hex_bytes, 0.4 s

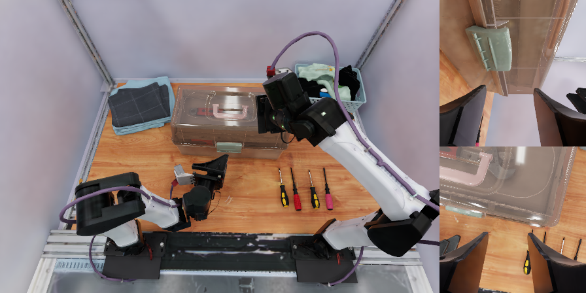R 137 567 414, -11 68 72, 99 -1 16, 50. L 1 710 355, 21 9 97, 3 -100 8, 60. Camera 854, -1 86 50, 100 2 0

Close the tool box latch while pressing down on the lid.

done
